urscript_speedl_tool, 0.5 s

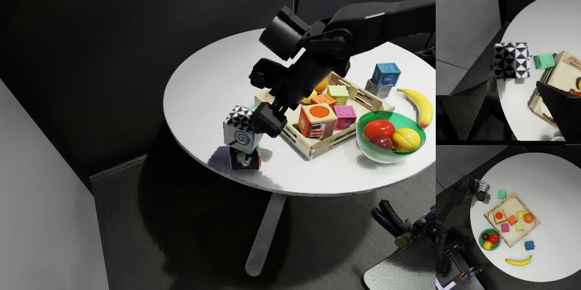R 72 390 454, -42 87 27, 53 0 85, 86. Camera 572, -7 72 69, 100 10 0

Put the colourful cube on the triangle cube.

speedl(in_tool([-0.006, -0.001, -0.015, 0.00, 0.01, 0.00]), a=5)
rq_move(1)
